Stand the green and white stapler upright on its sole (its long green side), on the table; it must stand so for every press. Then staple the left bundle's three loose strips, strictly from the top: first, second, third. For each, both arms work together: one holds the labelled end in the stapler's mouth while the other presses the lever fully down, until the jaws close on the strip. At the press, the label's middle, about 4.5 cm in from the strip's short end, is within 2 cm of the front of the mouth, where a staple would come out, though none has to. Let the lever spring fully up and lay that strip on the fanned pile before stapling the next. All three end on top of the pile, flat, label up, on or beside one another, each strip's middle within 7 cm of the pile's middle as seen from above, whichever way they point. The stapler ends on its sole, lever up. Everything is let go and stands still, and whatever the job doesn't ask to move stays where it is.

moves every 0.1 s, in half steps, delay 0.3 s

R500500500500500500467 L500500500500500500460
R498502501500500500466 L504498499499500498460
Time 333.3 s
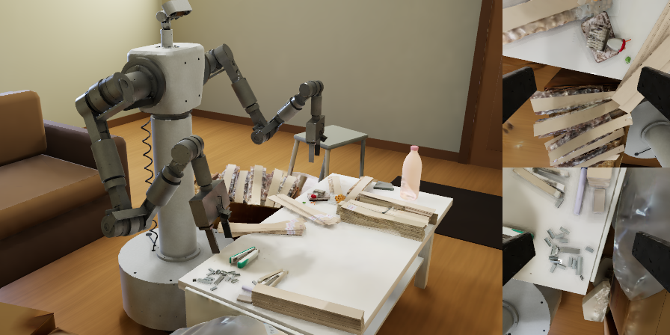C520 R478689588524597492467501406094e412672596 L571685780500600499464500407094e521657807

R498502501500500500485 L504498499499500498479
L502498499500498500495
L501500497
L503500497
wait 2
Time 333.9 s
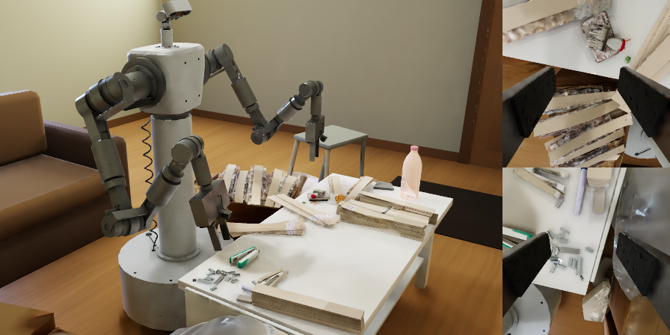C520 R478689588524597492467501405062e412672597 L571685780501600499464500407055e521657807

R508506510501496502500e506500504
R527520539504482505500e523500515
R550536573506464511500e541500530
R566548604504450516500e561496544
R573556629502438518500e570492553
R572556640500432517500e574488558
R565554642496430518500e576482562
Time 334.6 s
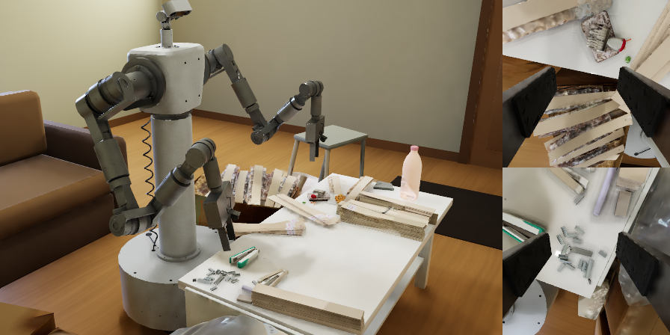C520 R485695599519598499486502401062e418672601 L571685780500600500464500407055e521657807

R551552633494432517500e573478561
R538548616491436516500e563478556
R528540590488446513500e556476548
R520528561489462510500e542480538
R510514535494476506500e523488523
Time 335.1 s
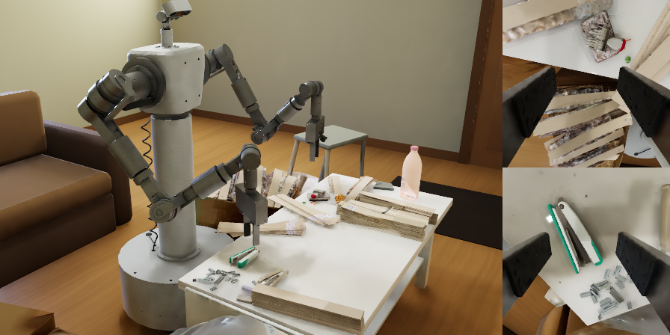C520 R501710635500600502548502412062e436668615 L571685780500600500464500407055e521657807

R505504513498492501500e507496508
hold
hold
hold
hold
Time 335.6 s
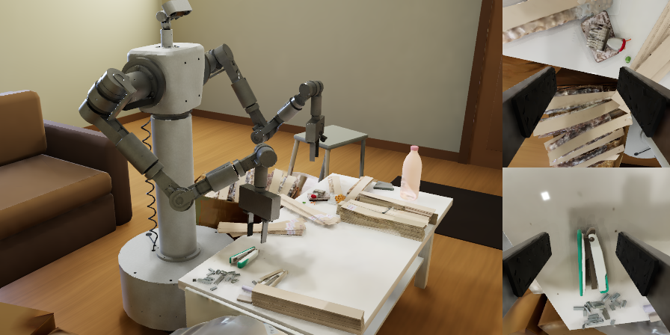C520 R505715646494600495569500427062e444665623 L571685780500600500464500407055e521657807

R497510497500500500495
R495520491500500500495
R494524489498498501493
R495524491498498501493
R497524492501500502493
R498524494501500502493
R497524497500500500495
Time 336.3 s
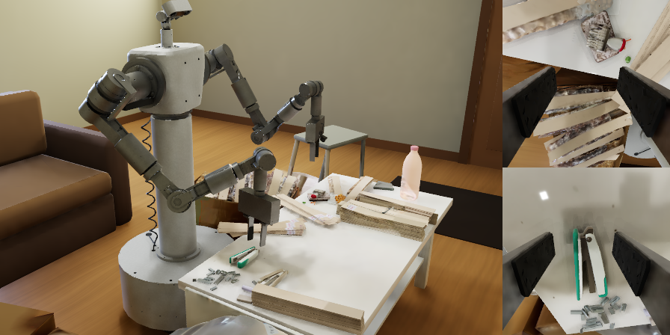C520 R505719645495600494569499428054e442666622 L571685780500600500464500407055e521657807

R497524497
R499524498
R500524500
R500514500500500500495
R500504500500500500495
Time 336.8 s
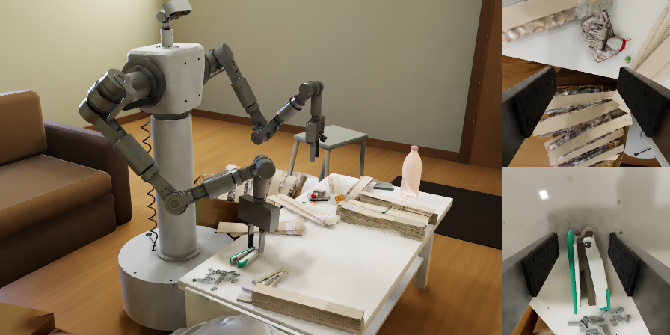C520 R504725644494600494569500427046e440667621 L571685780500600500464500407055e521657807

R500500500500500500493
R500500500500500500493
R500500500500500500493
R500500500500500500493
R500500500500500500493
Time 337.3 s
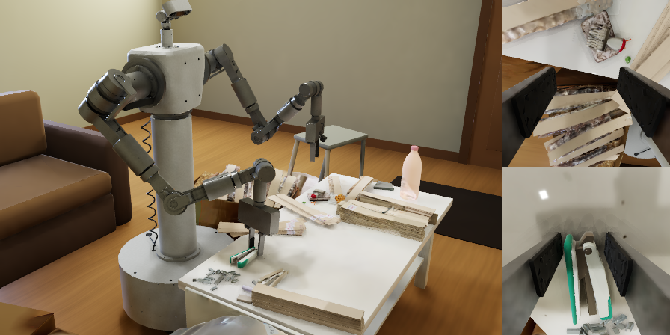C520 R504728644494600494569500427038e439668621 L571685780500600500464500407055e521657807

R500500500500500500493
R500500500500500500493
R500500500500500500495
R500500500500500500495
R500500500500500500506
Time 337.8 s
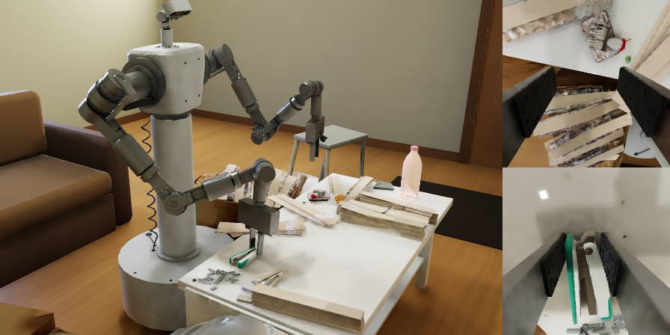C520 R504728644494600494569500427030e439668621 L571685780500600500464500407055e521657807

hold
hold
hold
hold
hold
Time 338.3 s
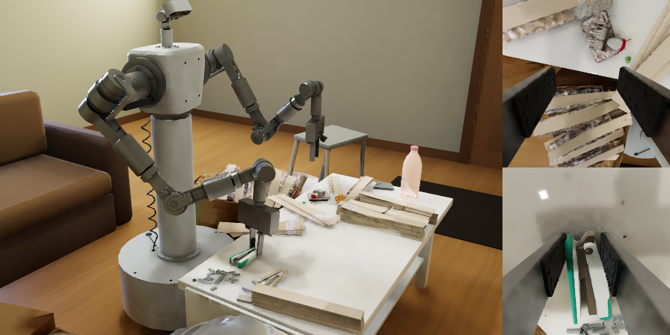C520 R504728644494600494569500427029e440667622 L571685780500600500464500407055e521657807

R500502500
hold
R500458500
R500416500
R502402499499516498500
R503402501497532497500
R501446502496566495500
R501488502494598494500
R498500501494606494500
R499500503494604494500
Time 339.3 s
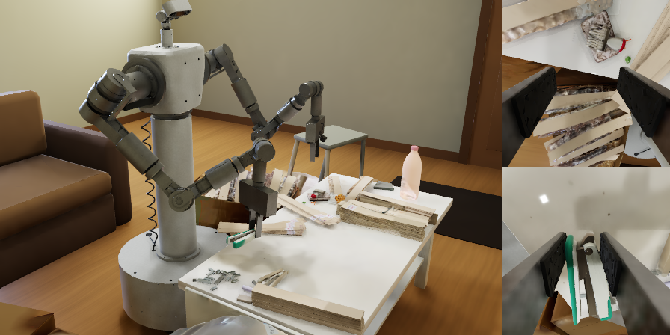C520 R504708643494600494552498415029e445664623 L571685780500600500464500407055e521657807

R499502503494604494500
R499500504494606494500
R498500505494604494500
R499500503494604494500e494498536
R499500503494606494500e496496529
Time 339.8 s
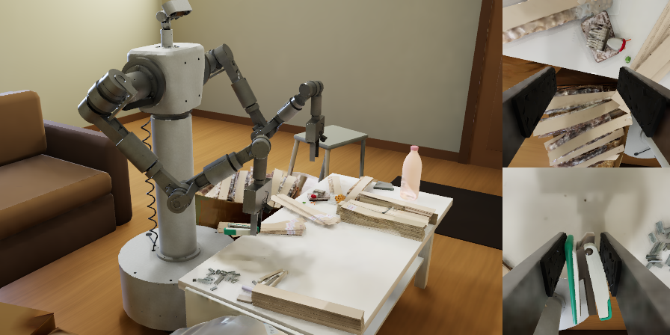C520 R504708642493600493454491412029e443665637 L571685780500600500464500407055e521657807

R500500500493604492500
R500500500496556495500
R499500503500510500500
hold
hold
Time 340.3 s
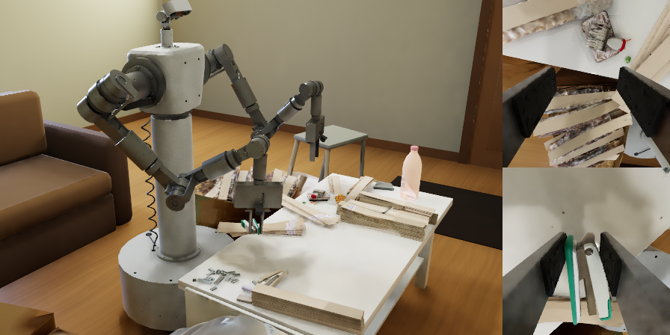C520 R503708643493600493401493486029e441664649 L571685780500600500464500407055e521657807

R498504507503502501500e498500501
R489514523511508502500e491504505
R479526546525516504500e481508511
R468534569536526506500e472512517
R461534585544534510500e463514520
R457528597552542513500e458514524
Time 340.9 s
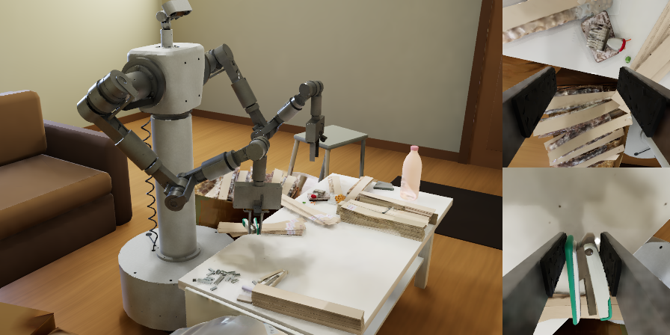C520 R502709646492600500401492493029e439665651 L571685780500600500464500407055e521657807

R455520604560550519500e450516527
R454508602564556524500e444516529
R459492592567560527500e439514531
R468480576569566530500e436512530
R473472555568568535500e433512531
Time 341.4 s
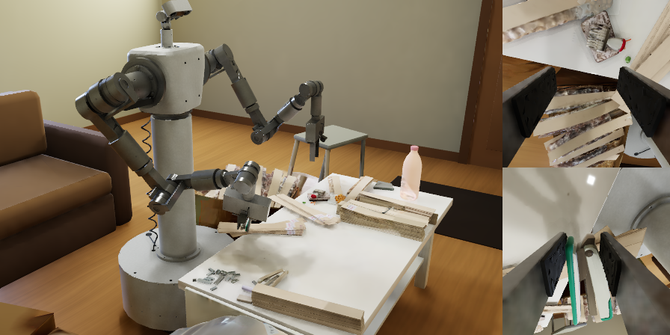C520 R491716671491586549406476525029e429668656 L571685780500600500464500407055e521657807

R478468527569568537500e432508529
R482468498565568538500e434506528
R483472470562566537500e435504526
R477480453559562534500e439500524
R475486437553558530500e442498523
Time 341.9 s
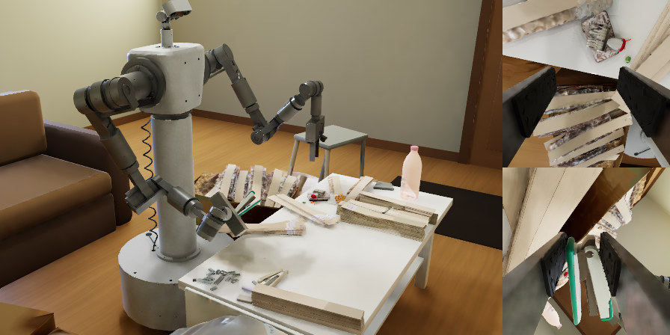C520 R485709686518540590447427543029e412671664 L571685780500600500464500407055e521657807

R471492432548550527500e449498518
R465498432541544524500e455496516
R465502440531536516500e462496514
R472504453524526513500e474498510
R483502472514514508500e485498505
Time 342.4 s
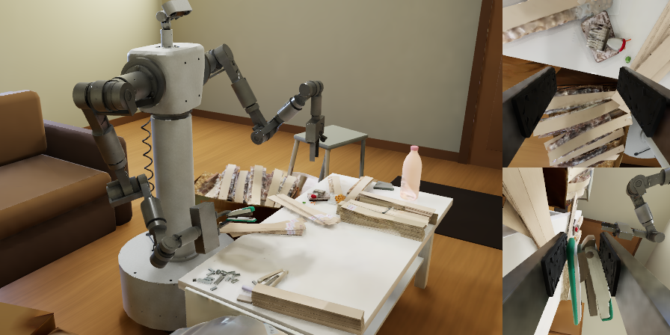C520 R479704671560506580490402515029e397671670 L571685780500600500464500407055e521657807

R493500492503506503500e494498502
hold
hold
hold
hold
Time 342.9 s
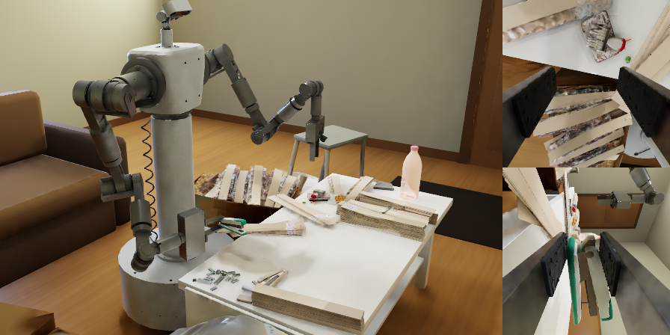C520 R474705662573500569500400501029e392671672 L571685780500600500464500407055e521657807

R500510500
R499522498
R500524500e477512478
R500524500e472512476
R499526498
R499526498499498498500
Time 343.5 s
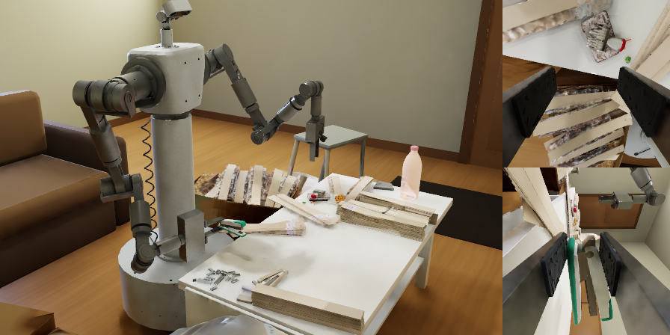C520 R474707662573500569499400501029e391671671 L571685780500600500464500407055e521657807

R500524500
R502524499e479508478
R500526500e475508477
R497526499
R499524496
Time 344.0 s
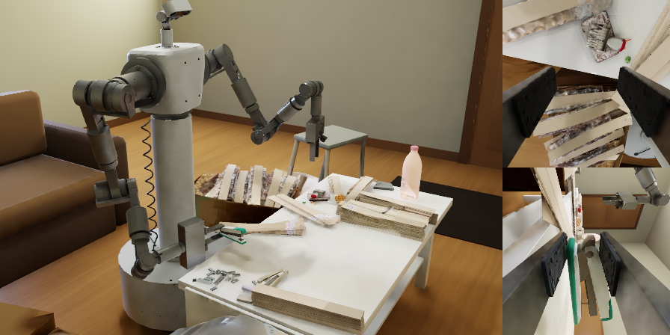C520 R474714662572500569499400501029e388673666 L571685780500600500464500407055e521657807

R501524497
R502524499
R500526500e487508477
R500520500e485506478
R499516498
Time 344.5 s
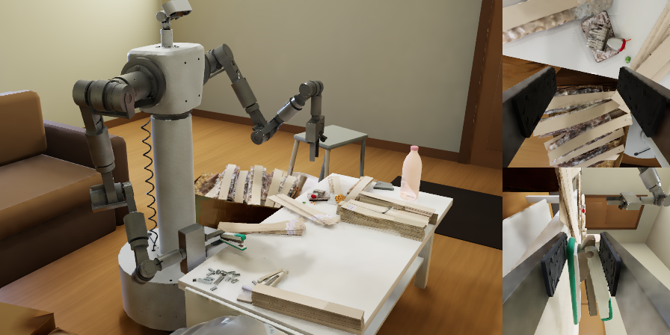C520 R474721663572500569499400501029e385675661 L571685780500600500464500407055e521657807

R499512498
R500510500
R500504500500500500519
R500500500500500500519
R500500500500500500505
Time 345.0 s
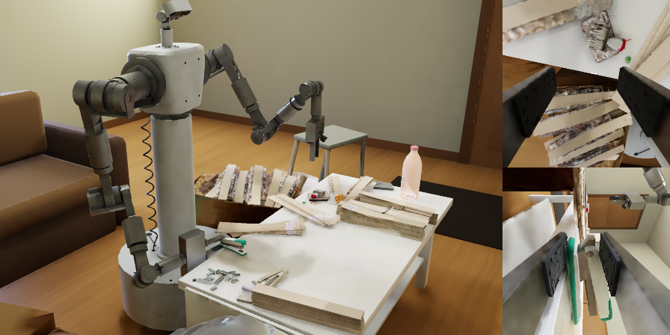C520 R474726662572500569499400501029e384677657 L571685780500600500464500407055e521657807

Re486502492
R492502495e481502488
R483500489
R480502486
R481500488
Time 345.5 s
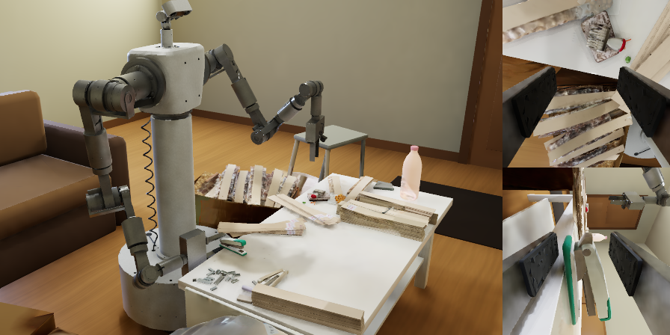C520 R474725662572499569498400501048e383677656 L571685780500600500464500407055e521657807

R480500486
R481500488
R489466493
R497432499
R500414500499500498460e469486537
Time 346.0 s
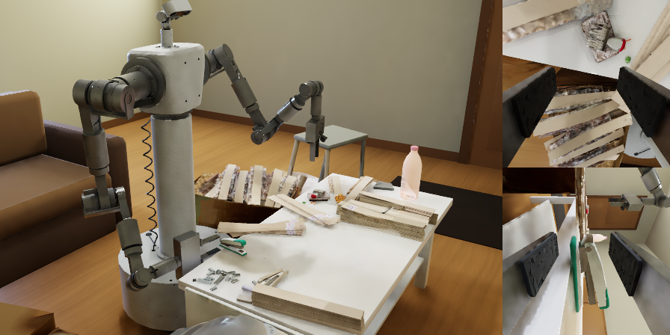C520 R469726659572499570498400501048e379677655 L571685780500600500464500407055e521657807

R499408503499500498460e467486533
R499448503500500500479
R499488503
hold
hold
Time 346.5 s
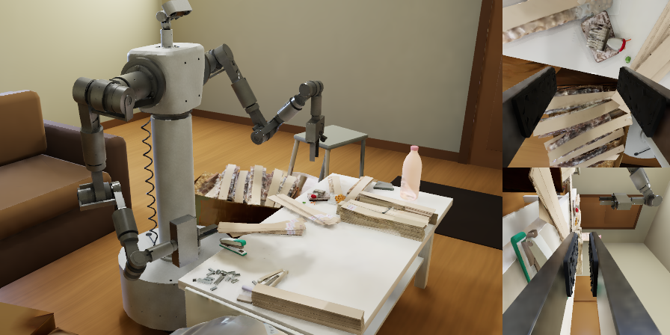C520 R468708657572500569498400501008e374674661 L571685780500600500464500407055e521657807

hold
hold
hold
hold
R504498505499498498500e503502497
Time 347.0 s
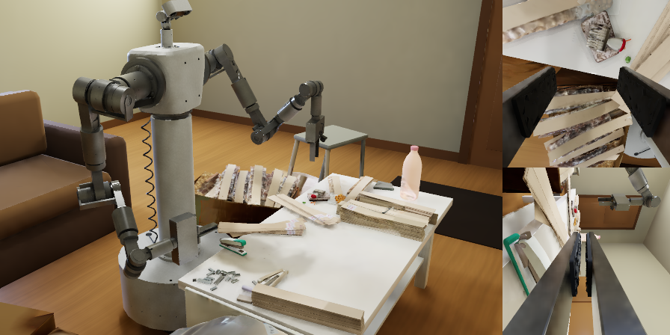C520 R467707658572500569498400501004e374674662 L571685780500600500464500407055e521657807

R515490518497490497500e512506491
R526482537489478493500e524510483
R533476554484468491500e535514474
R534474564477460489500e545516466
R532476571470454488500e553516459
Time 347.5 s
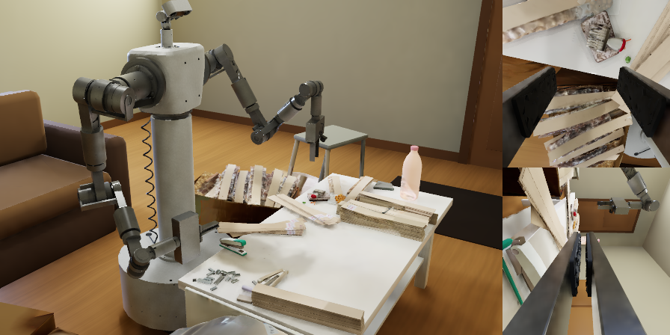C520 R469706661568500573497400503004e376675660 L571685780500600500464500407055e521657807

R528480571465448485500e561516452
R520488565458446485500e569514445
R510502552450446486500e572510442
R503514533444446486500e575506438
R504524511440448486500e580502434
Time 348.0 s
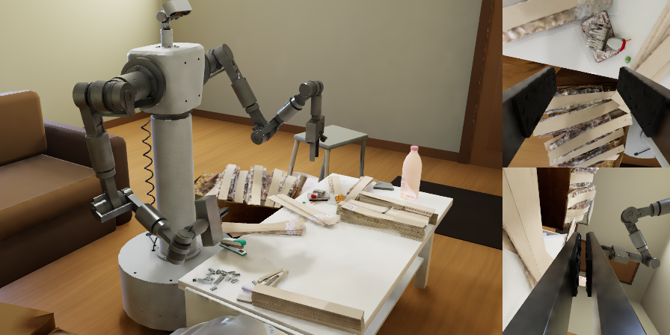C520 R477700679533517593480405525004e389678650 L571685780500600500464500407055e521657807

R505534485435454485500e577496431
R508538463435458485500e575492432
R516538439434464483500e575486430
R521534422432468484500e571480432
R525526410436474487500e566478436
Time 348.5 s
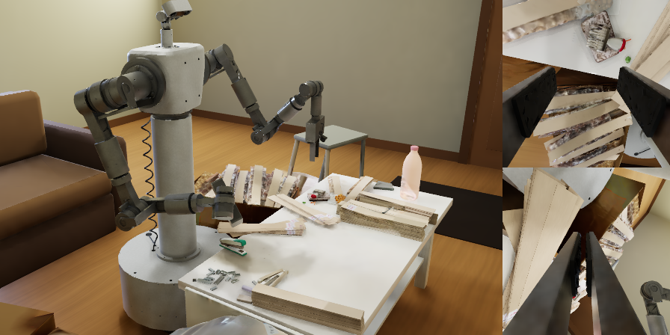C520 R478707683496565576451432555004e409679634 L571685780500600500464500407055e521657807

R530518408441480485500e559476440
R532510407448484485500e550474444
R531502414455488489500e542476453
R525498429464490490500e536478464
R519496448474492493500e524484472
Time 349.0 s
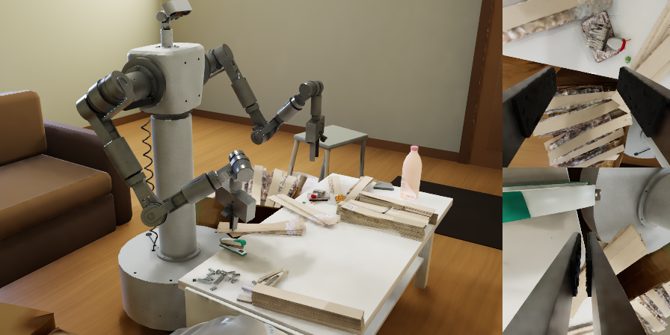C520 R484714662494596525429478567004e426674617 L571685780500600500464500407055e521657807

R512496470484496497500e516490486
R503498490e505496496
hold
hold
hold
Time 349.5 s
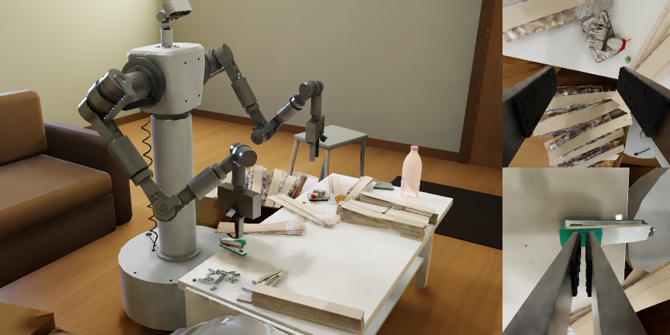C520 R489714647499600500424499564004e433669609 L571685780500600500464500407055e520658807

hold
L483522495503512501500e486512507
L437576485506538504500e451544524
L377630472509566512500e411572541
L329652464506580517500e387578547
L321632465501574519500e389564545
L367586478499548515500e422540531
L443534495500518506500e467516514
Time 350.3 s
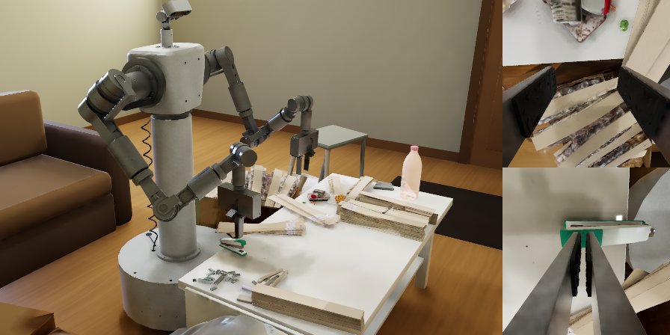C520 R489714647499600500424500564004e433669609 L553704775496600504433501426055e509666812

L488508502
hold
hold
hold
L501510502495498508500
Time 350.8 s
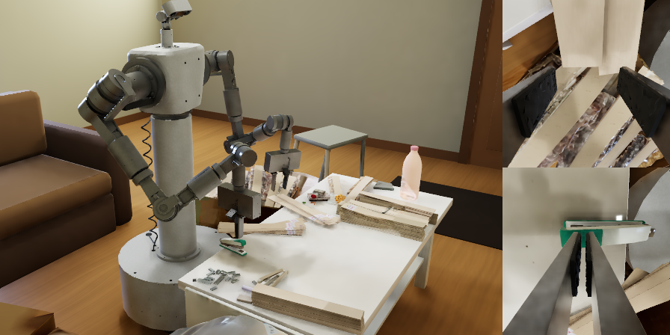C520 R489714647499600500424500564004e433669609 L531719772489599506415494448055e494675818

L503520503488494515500
L503522503490494514500
L501522504493496511500
L501522502496498506500
L500522500
L500514500
L500504500500500500495
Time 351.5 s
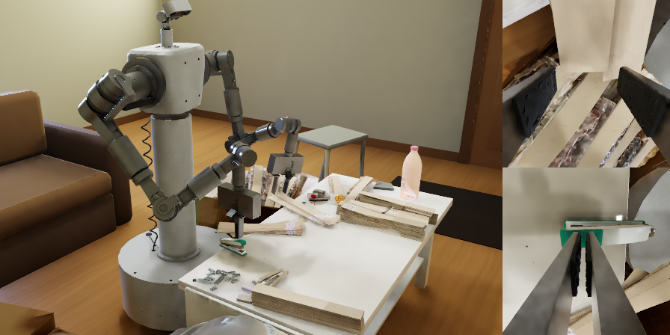C520 R489714647499600500424500564004e433669609 L531724772479598498418482446055e494675820

L500500500500500500495
L498500501500500500493
L498500501500500500493
L500500500500500500493
L500500500500500500493e495502491
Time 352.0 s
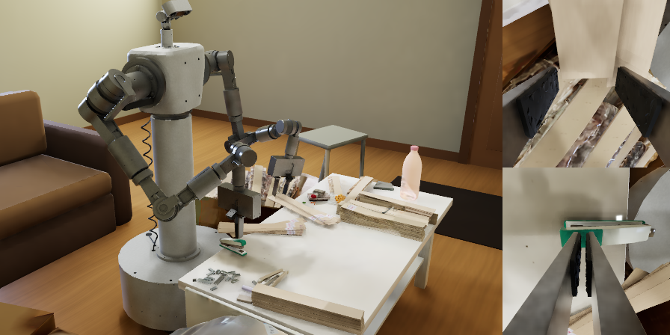C520 R489714647499600500424500564004e433669609 L531726772479598498418481446050e494675821

L500500500500500500493e493502492
L499500498500500500493
L500480500500500500495
L500460500500500500495
L500454500500500500506
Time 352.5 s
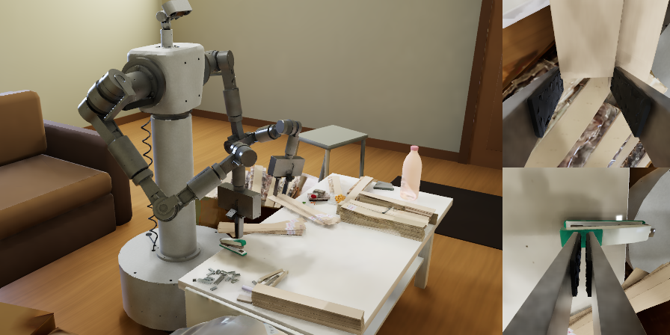C520 R489714647499600500424500564004e433669609 L532726772479598498418481446042e493675820

L500454500
L502474499
L502496499
hold
hold
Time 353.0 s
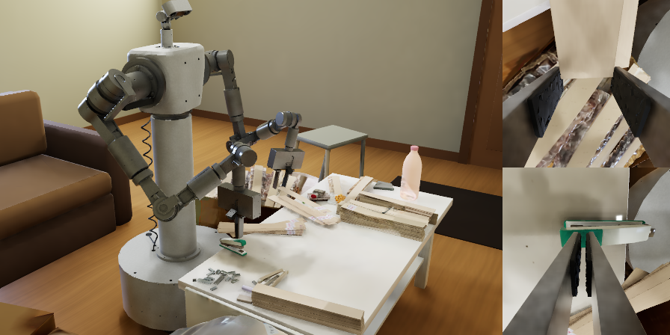C520 R489714647499600500424500564004e433669609 L531717773479598498418481446042e496674817

hold
L496502482500504500500e500500487
L483512440501514502500e506498464
L467522391499528503500e510494435
L452526356500540500500e514488410
L440522337503548497500e517480394
L436516336504550492500e516472386
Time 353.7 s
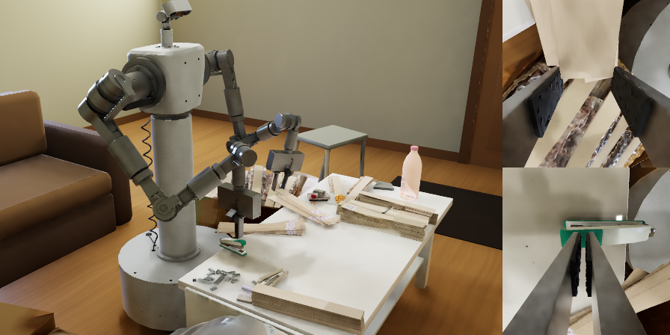C520 R489714647499600500424500564004e433669609 L528719764477597500414480452042e497673811

L441510351502548487500e510466392
L448504374503544484500e505466402
L461500406503534486500e502470423
L480498446500520489500e500480453
L494498479501508496500e500492483
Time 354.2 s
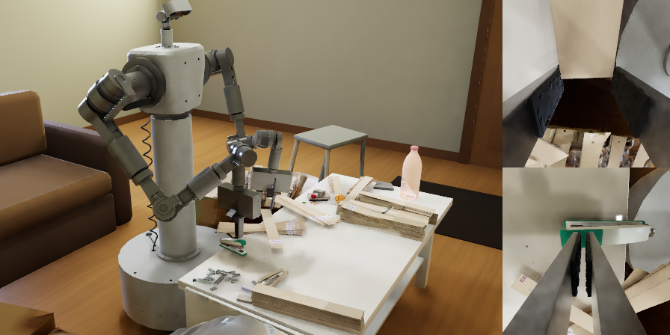C520 R489714647499600500424500564004e433669609 L513724724486598511401487493042e500667786

L501500496
hold
hold
hold
R500502500 L499500498501504502500
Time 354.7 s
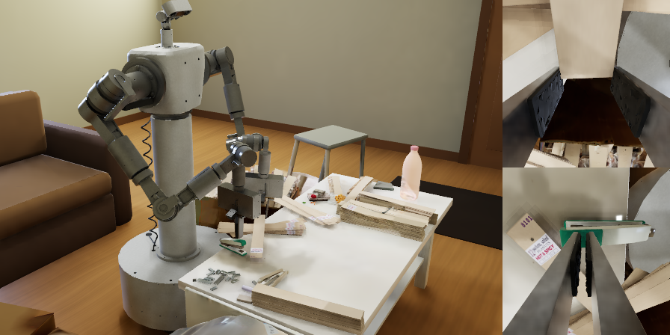C520 R489714647499600500424500564004e433669609 L509724714494599514400493506042e501663776

L499502498501510504500
R500502500e485512524 L499502498501514502500
R500504500e482514532 L501502497500518500500e488502491
R498506501 L499504498500516500500e482506492
R500504500 L499504498500512500500
L500502500501508502500
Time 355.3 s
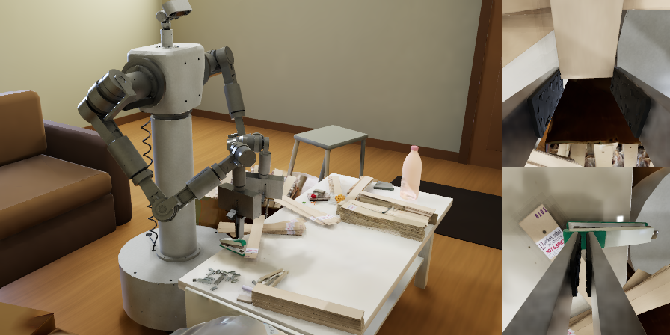C520 R489714647500600499423500564004e432670611 L509724713494599514401492514042e501663776

Re490506514
Re490506514
hold
hold
hold
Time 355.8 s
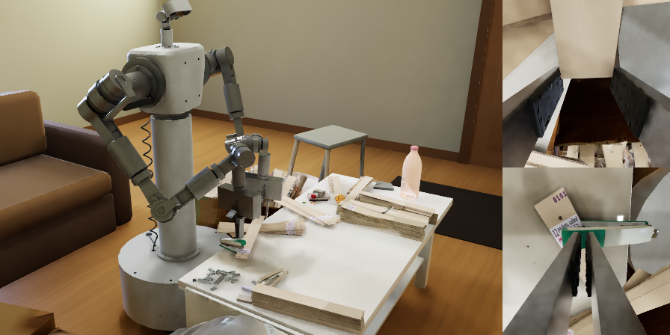C520 R489714647500600499423500564004e431671613 L509725713495599515403492521042e500663775

R499508496501502497500
R496516495
R497512497
R502508499e490506519
R502512499e489508521
